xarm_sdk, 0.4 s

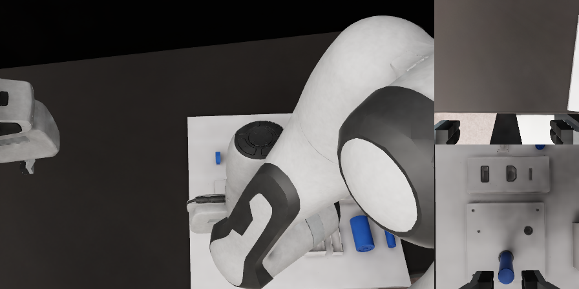R 292 -115 73, 0 0 -100, -12 -99 0, 24. L 330 244 308, -2 0 -100, -1 -100 0, 78. Camera -112 9 963, 55 -9 -83, -16 -99 0
right.set_servo_cartesian([291.6, -114.8, 73.2, -180.0, -0.1, -6.9])
right.set_gripper_position(267)
left.set_servo_cartesian([330.5, 243.6, 308.5, -179.8, 1.0, -0.4])
left.set_gripper_position(850)

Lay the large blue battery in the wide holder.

right.set_servo_cartesian([303.3, -174.3, 104.5, -179.7, 0.7, -5.9])
right.set_gripper_position(482)
